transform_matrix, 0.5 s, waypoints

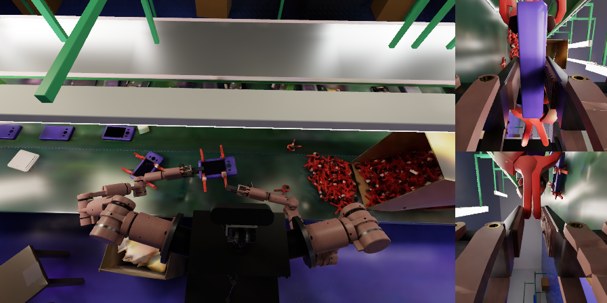R 249 35 168, 19 98 0, 0 0 -100, 18. L 348 186 164, 18 -98 0, 1 0 100, 22. Camera -129 31 1253, 48 1 -88, 3 -100 0
right matrix: 0.981 0.000 0.193 0.249 -0.193 -0.002 0.981 0.035 0.000 -1.000 -0.002 0.168; gripper: 0.018
left matrix: 0.983 0.010 0.182 0.348 0.182 0.002 -0.983 0.186 -0.010 1.000 0.000 0.164; gripper: 0.022

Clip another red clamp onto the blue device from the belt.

right matrix: 0.981 0.000 0.193 0.250 -0.193 -0.002 0.981 0.035 0.000 -1.000 -0.002 0.168; gripper: 0.057
left matrix: 0.983 0.011 0.183 0.348 0.183 0.001 -0.983 0.186 -0.011 1.000 -0.001 0.164; gripper: 0.000
